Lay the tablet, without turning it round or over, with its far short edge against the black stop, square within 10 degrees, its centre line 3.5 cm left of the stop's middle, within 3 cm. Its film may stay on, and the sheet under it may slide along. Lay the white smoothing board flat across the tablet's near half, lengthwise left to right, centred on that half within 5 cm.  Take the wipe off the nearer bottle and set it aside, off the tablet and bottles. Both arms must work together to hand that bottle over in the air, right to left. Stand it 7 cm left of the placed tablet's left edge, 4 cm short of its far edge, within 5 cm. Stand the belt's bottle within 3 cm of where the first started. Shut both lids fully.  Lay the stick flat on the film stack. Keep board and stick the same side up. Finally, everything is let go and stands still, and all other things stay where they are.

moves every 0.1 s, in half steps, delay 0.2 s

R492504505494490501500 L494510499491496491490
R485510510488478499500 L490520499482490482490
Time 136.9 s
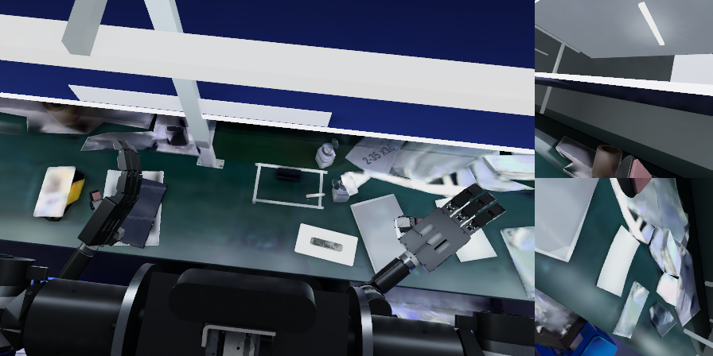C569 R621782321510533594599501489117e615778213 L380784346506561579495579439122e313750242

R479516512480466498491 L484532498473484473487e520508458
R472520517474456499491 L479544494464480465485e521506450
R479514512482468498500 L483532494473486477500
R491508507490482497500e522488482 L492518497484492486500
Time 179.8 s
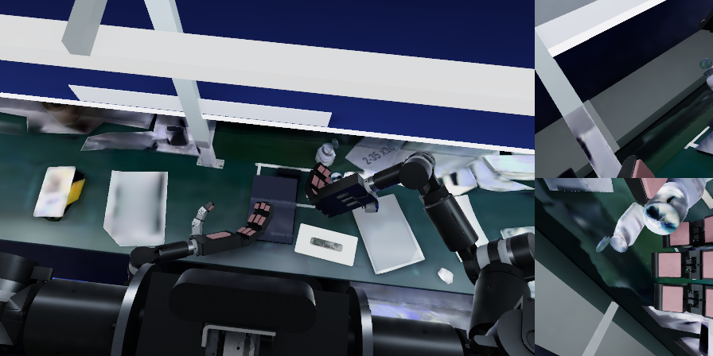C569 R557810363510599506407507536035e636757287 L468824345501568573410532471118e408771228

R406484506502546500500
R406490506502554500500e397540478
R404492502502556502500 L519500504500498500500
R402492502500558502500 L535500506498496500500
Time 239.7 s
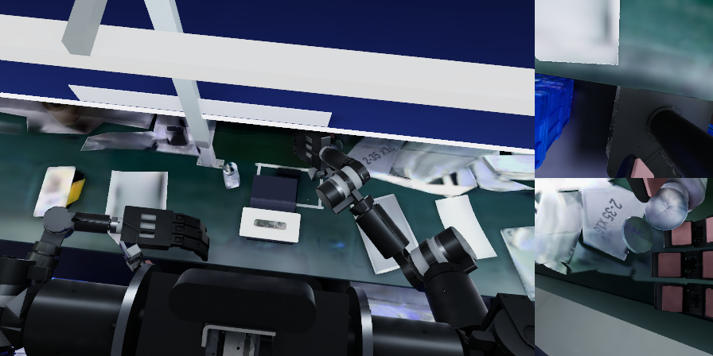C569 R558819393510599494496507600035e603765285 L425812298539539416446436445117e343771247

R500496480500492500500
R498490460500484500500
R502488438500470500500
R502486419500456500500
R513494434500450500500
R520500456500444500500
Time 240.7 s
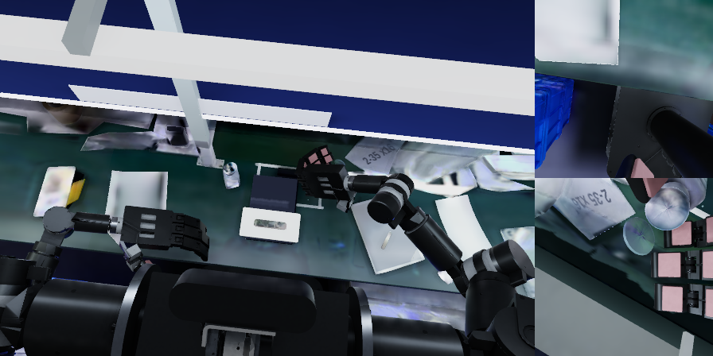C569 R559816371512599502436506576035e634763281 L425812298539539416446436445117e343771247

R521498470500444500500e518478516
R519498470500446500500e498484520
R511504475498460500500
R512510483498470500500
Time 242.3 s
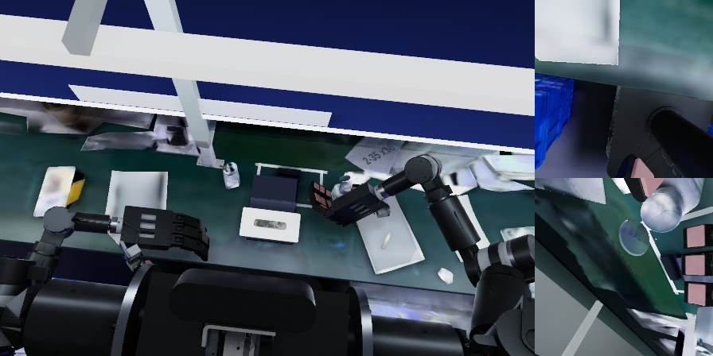C569 R567823359508599509402506521075e639758285 L425812298539539416446436445117e343771247

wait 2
R505486487500498500508
R510472477500498500508
R518450476502500500512
R524432477502500500510
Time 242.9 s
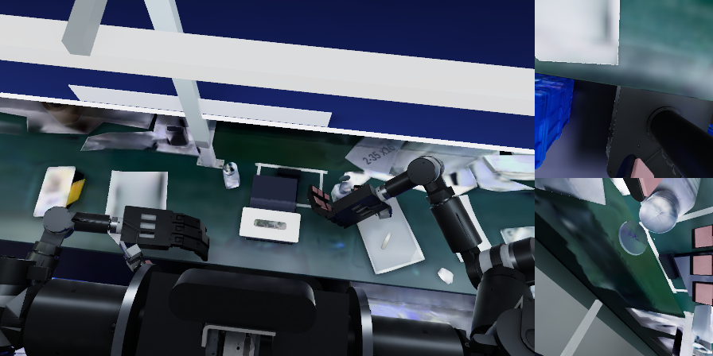C569 R568820357508599508402506520083e641758283 L425812298539539416446436445117e343771247

R519444488513520507500
R512460499524538514500
R505484493526542517500
R498500496528546519500
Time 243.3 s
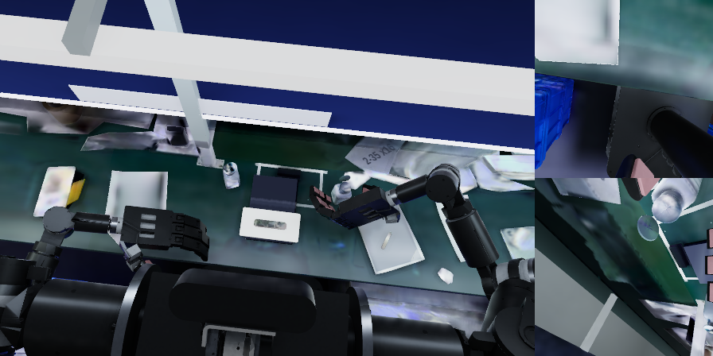C569 R572807354505598517407498536094e648761270 L425812298539539416446436445117e343771247

R495506494528548519500
R495504494526548519500
R493504493526546519500
R491506493528546517500
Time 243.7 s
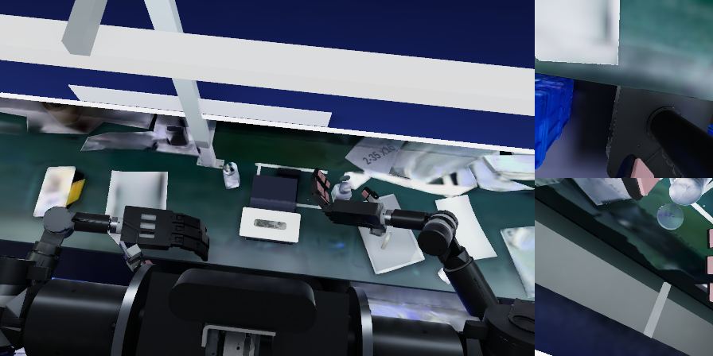C569 R572806355501592539428473565094e645770244 L425812298539539416446436445117e343771247

R489506493526548519500
R487506495526548521500
R489508495526548519500
R487510495526546519500
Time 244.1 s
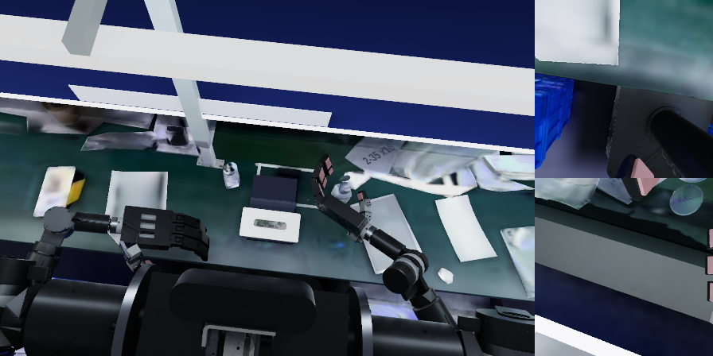C569 R571806356506582556457451576094e629777225 L425812298539539416446436445117e343771247

R488542499518530514500e463508514
R488572503507514507500
R493556509504506500500
R493544507e521504544
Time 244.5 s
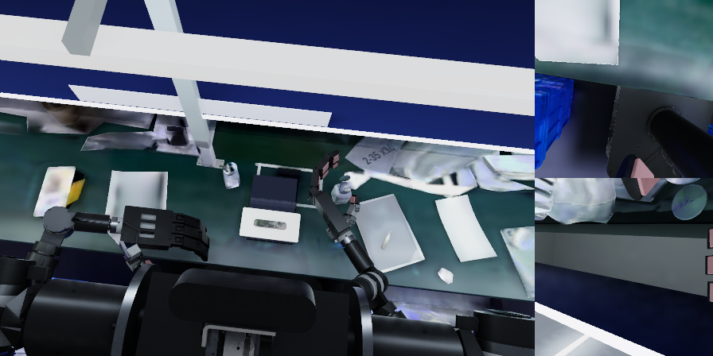C569 R570812355514574566486435575094e613780220 L425812298539539416446436445117e343771247

R495522507500500500486e517502530
R497504508500498502486
R497498506502500500489
R498498504500500500488
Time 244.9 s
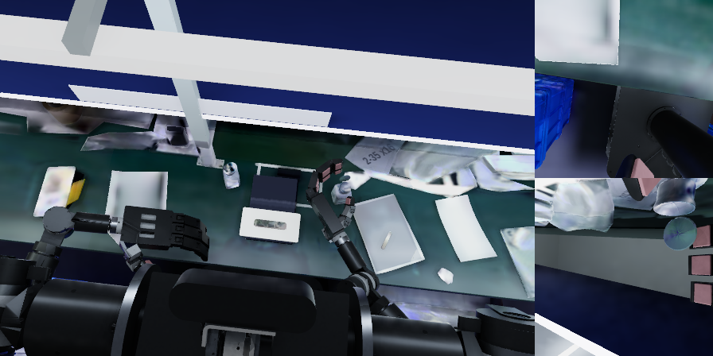C569 R569820357514573567487435575081e616781227 L425812298539539416446436445117e343771247

R498496500500500500489
R500494500500500500487
R500496500500500500488
R500498500500500500487
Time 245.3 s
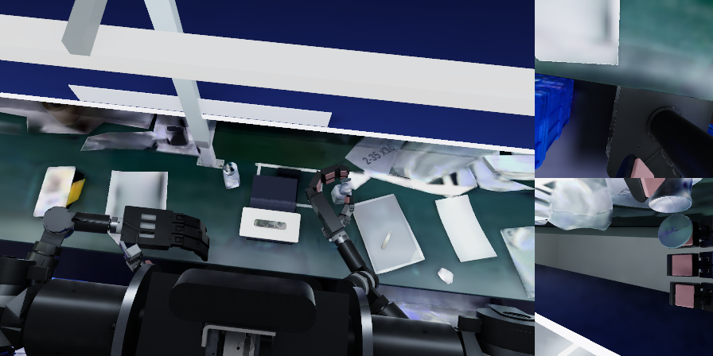C569 R569819358515573567487434574056e615781228 L425812298539539416446436445117e343771247

hold
hold
hold
hold
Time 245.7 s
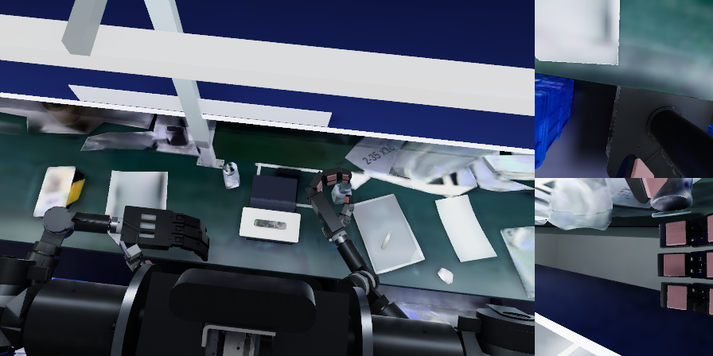C569 R569819358515573567487435574044e615781227 L425812298539539416446436445117e343771247

hold
R500500500500500500486
R500500500500500500486
hold
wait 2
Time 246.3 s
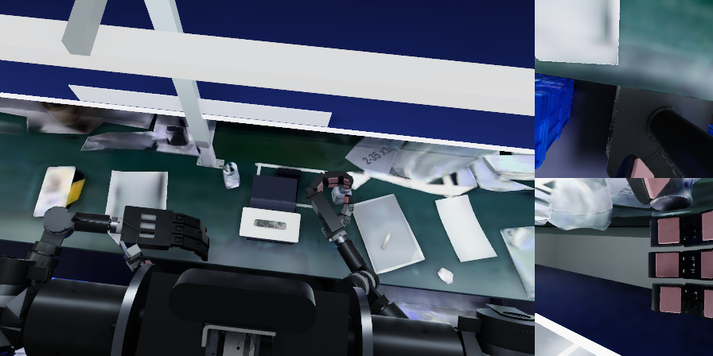C569 R569819358515573567487435574030e615781227 L425812298539539416446436445117e343771247

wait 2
R502500498
R504500496
R505502491
R507504489
R503504494
hold
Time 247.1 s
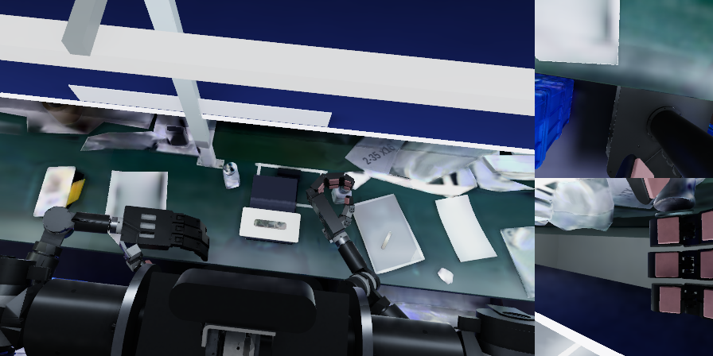C569 R569819356515573567487435574030e616781227 L425812298539539416446436445117e343771247

hold
hold
R502502500
hold
R502504502
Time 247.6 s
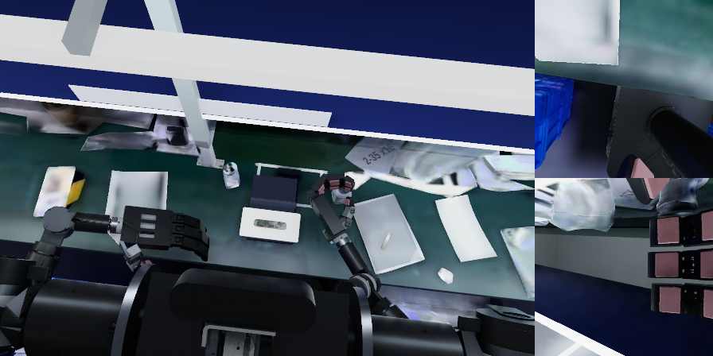C569 R570819356515573567487435574030e617780226 L425812298539539416446436445117e343771247

R500506500
R500504500
hold
hold
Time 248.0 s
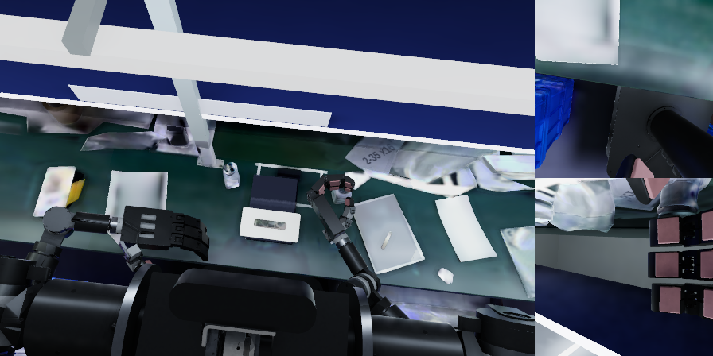C569 R570820356515573567487435574030e617780227 L425812298539539416446436445117e343771247

hold
R500502500500502500500
R500504500
hold
hold
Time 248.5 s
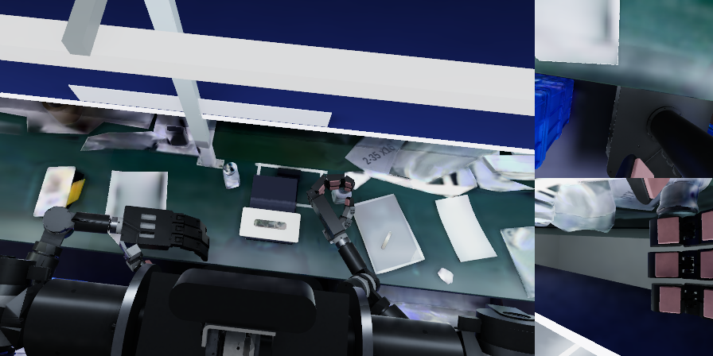C569 R570821356515573567487435575030e617781227 L425812298539539416446436445117e343771247

hold
hold
R500502500
R500504500
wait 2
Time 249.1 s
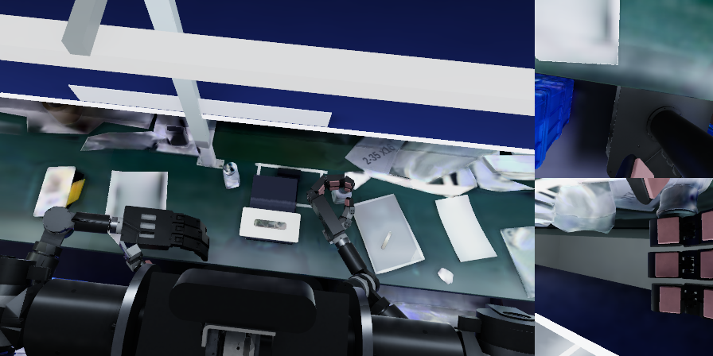C569 R570821356515573567488434574030e616781227 L425812298539539416446436445117e343771247

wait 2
R500482500500500502516
R500462500500500502516
R509446489500500500528
R514436480500502500524
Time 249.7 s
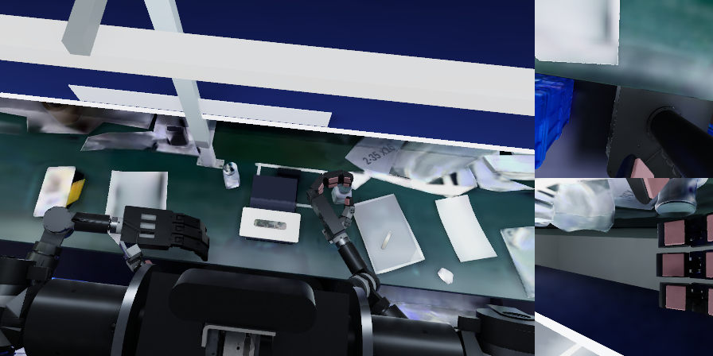C569 R570817356515573567488434574047e616780223 L425812298539539416446436445117e343771247

R535452450500502502518
R552470420500500502511
R561476411500500498512
R563478407498500498509
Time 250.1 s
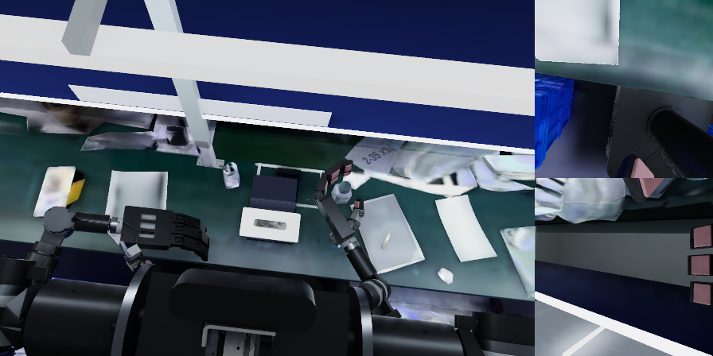C569 R577805346514573567488434574083e618776209 L425812298539539416446436445117e343771247

R561480409498500500516
R559480413500500500513
R544486435
R528492455
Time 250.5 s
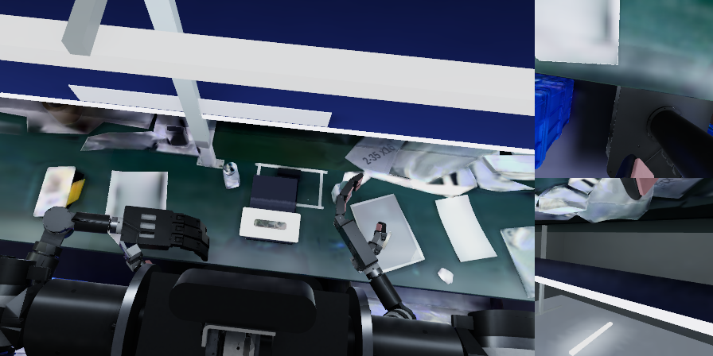C569 R589801328515573567489434574104e630769195 L425812298539539416446436445117e343771247

R514496478
R504500496
hold
hold
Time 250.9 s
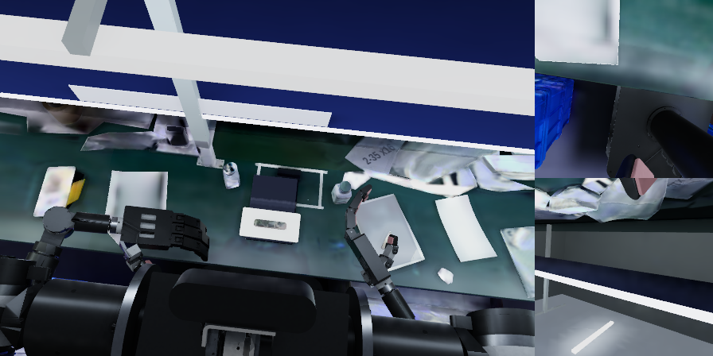C569 R594799321515573567488434574106e639763189 L425812298539539416446436445117e343771247

hold
hold
hold
hold
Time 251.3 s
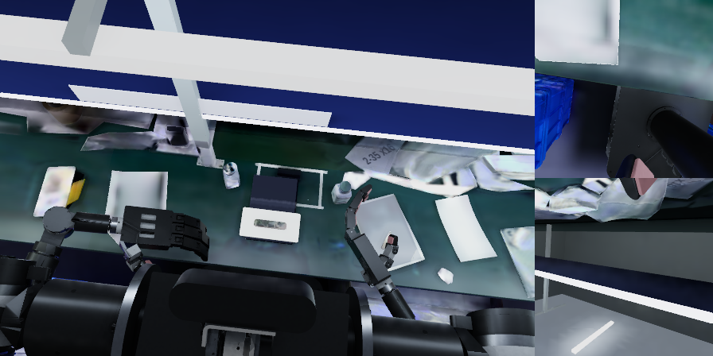C569 R594799321515573567488434574106e639763189 L425812298539539416446436445117e343771247

hold
hold
hold
hold
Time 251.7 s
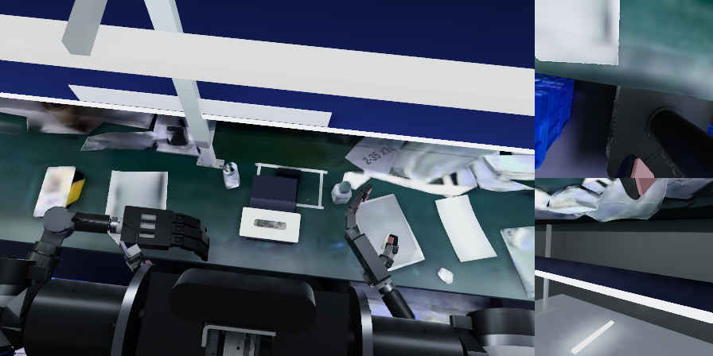C569 R594799321515573567488434574106e639763189 L425812298539539416446436445117e343771247

hold
hold
hold
hold
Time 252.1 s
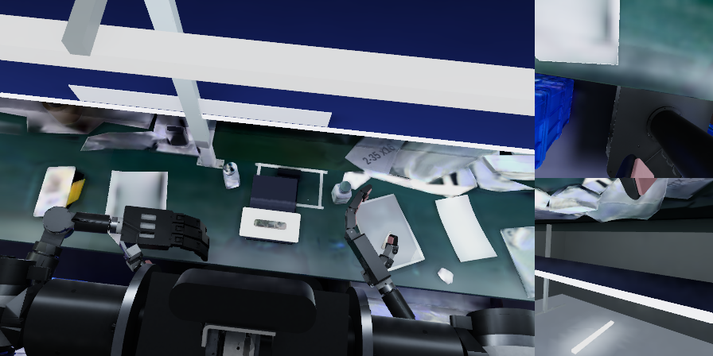C569 R594799321515573567488434574106e639763189 L425812298539539416446436445117e343771247

done
